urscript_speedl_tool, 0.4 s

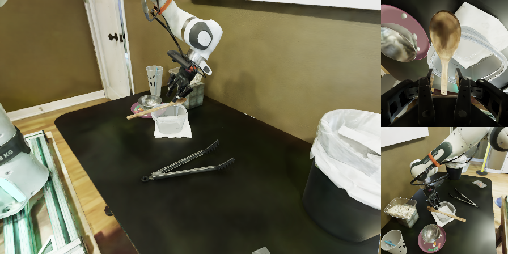R -66 363 776, -51 84 -20, 64 21 -74, 44. Camera 500, 3 56 83, 100 -6 0

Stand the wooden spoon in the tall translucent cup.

speedl(in_tool([-0.005, -0.001, 0.062, 0.00, 0.00, 0.00]), a=5)
rq_move(127)
